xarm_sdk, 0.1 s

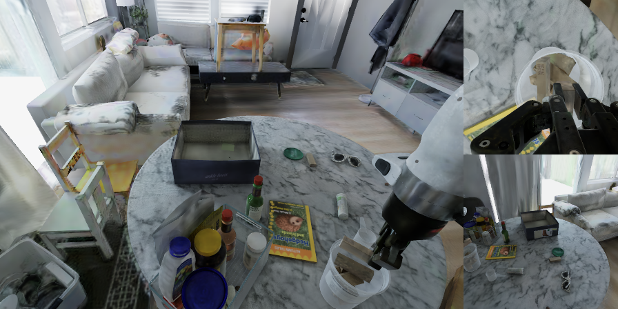R 337 73 177, -3 1 -100, -18 98 1, 16. Camera 371 443 586, 57 -55 -61, -66 -75 5
arm.set_servo_cartesian([336.7, 72.8, 176.8, 179.2, -1.7, -169.5])
arm.set_gripper_position(153)

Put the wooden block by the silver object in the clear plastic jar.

arm.set_servo_cartesian([331.9, 77.5, 175.4, 180.0, 0.2, -170.4])
arm.set_gripper_position(2)
